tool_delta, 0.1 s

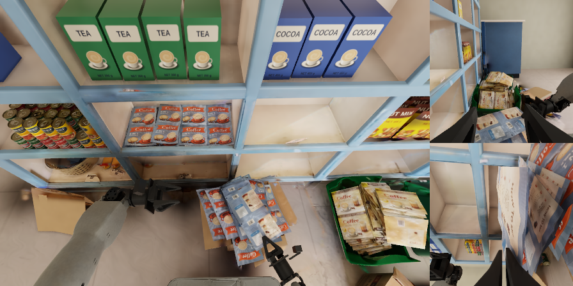R 217 923 152, -45 2 89, 6 100 1, 4. L -116 681 247, 99 -17 0, 0 1 -100, 45. Base. Camera 833, 1 83 56, 100 -2 0

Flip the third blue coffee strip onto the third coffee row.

R499475505502497496496 L500500500500500500501 B500500500
